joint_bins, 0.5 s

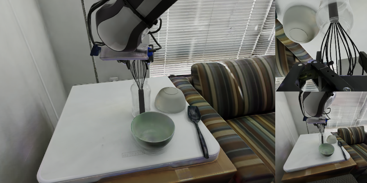R joints 53 56 -51 -87 15 132 65, 735 92 218, 21 -45 -87, 84 53 -7, 70. Camera 311 470 448, 65 -56 -51, -67 -74 -4

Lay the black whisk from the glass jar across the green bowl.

129 121 122 132 126 118 124 87
